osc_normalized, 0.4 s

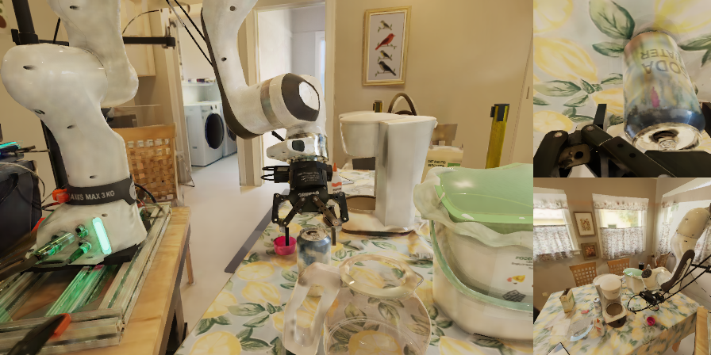R 405 -116 93, -9 -46 -89, 98 -20 0, 85. Camera 260 -633 383, 12 96 -27, 99 -14 -4

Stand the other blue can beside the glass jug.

[0.026, 0.067, 0.124, 0.000, 0.000, 0.000, -0.93]
